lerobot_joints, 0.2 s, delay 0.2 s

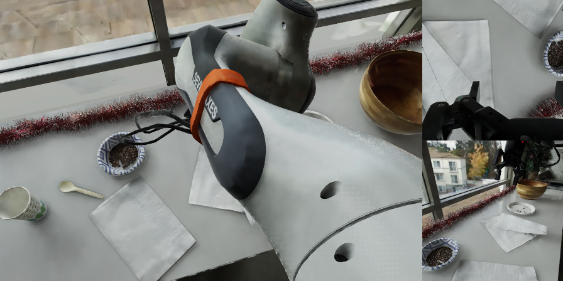R joints 6 -17 -5 -136 19 115 8, 439 77 269, -5 32 -95, 27 92 29, 88. Camera 144 92 826, 45 -2 -89, -5 -100 1
{"j1.pos": 5.7, "j2.pos": -16.6, "j3.pos": -4.8, "j4.pos": -135.5, "j5.pos": 18.6, "j6.pos": 115.2, "j7.pos": 8.2, "grip.pos": 100}

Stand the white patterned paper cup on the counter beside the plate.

{"j1.pos": 9.1, "j2.pos": -8.6, "j3.pos": -1.5, "j4.pos": -130.0, "j5.pos": 25.3, "j6.pos": 110.6, "j7.pos": 18.2, "grip.pos": 100}
